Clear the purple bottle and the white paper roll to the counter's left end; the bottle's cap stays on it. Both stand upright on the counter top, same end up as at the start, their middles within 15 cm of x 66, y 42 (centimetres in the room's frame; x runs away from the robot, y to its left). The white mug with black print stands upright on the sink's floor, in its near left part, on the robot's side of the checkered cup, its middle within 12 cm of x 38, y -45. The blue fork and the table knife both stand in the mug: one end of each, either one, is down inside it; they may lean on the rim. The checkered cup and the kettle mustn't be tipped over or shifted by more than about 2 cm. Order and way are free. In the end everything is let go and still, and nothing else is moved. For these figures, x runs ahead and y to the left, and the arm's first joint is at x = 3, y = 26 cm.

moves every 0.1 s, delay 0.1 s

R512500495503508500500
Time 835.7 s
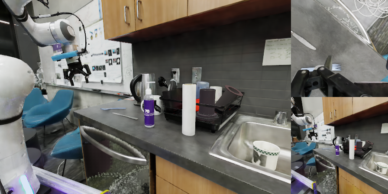C512 R406523452516599497401516507089e397422338

R524500490507515500500
R535499484510522500500
R541497479512526499500
R542495475514527498500
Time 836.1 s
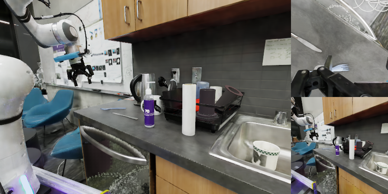C512 R412524451515599500403515520089e397422336

R541495474514528497500
R540495473514528496500
R541495472514528495500
R543495472514527493500
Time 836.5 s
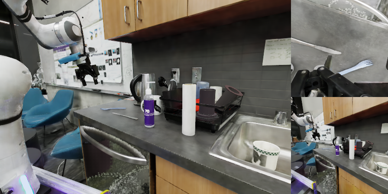C512 R424524446518598508412512547089e395422328

R545495471513527492500
R545496470512527491500
R545496470512527490500
R545496470511527489500
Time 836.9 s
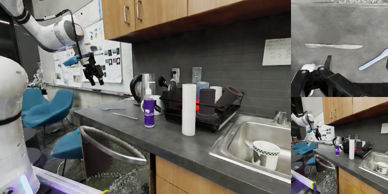C512 R437524440526596513429509569089e391423322

R544496470510527488500
R543497470509527487500
R543498471509527487500
R543499471508527486500
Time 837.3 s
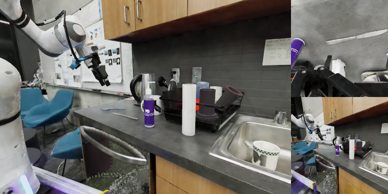C512 R450524433538592514450508586089e385425320

R543500471508527486500
R542501472507526485500
R542501472506526485500
R541502473505526484500
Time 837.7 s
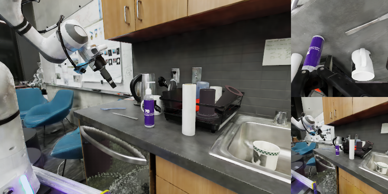C512 R463525426551586508475505597089e379426323

R541502473504526484500
R541503475503526484500
R538504477502524485500
R530503484501519489500
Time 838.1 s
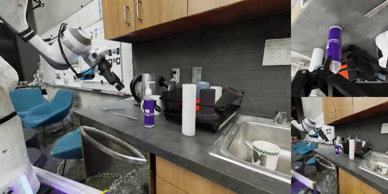C512 R475527418564577497501503600089e374427331

R526503489500516491500
R523502492499514492500
R521501494499513492500
R519502496499512493500
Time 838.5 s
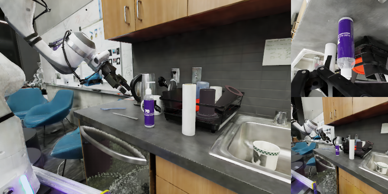C512 R482529413569571487517501599089e374427339

R516501497499510494500
R513500499499508495500
R512500500499507496500
R512500500499506496500
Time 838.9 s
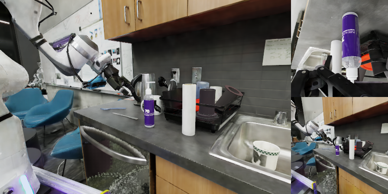C512 R485530412571568481526501597089e376427343

R512501499499507495500
R512501499499506495500
R510500501499505496500
R507499502499503498500e514497505
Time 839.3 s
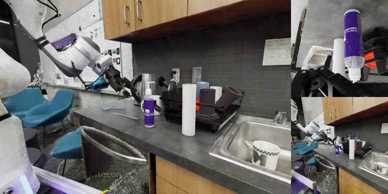C512 R487532411572566477530500595089e379426346

R506497503
R505496503
R505496502
R504496501
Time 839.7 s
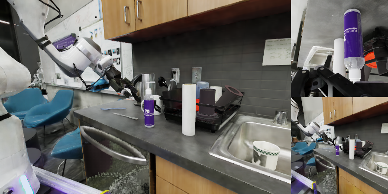C512 R488532411572565476531500595089e381426346

R503497501
R502499501
hold
hold
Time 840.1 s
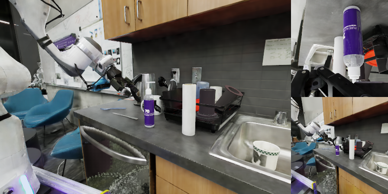C512 R489531411572565475532500595089e382426347

hold
hold
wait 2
R511509496
R522518492
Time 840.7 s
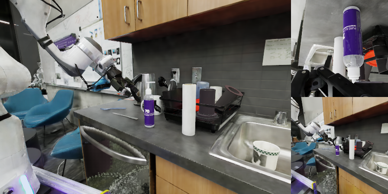C512 R489531411572564475532500595089e383425347

R531528489
R532534491
R530535494503500503500
R524531499503500504500
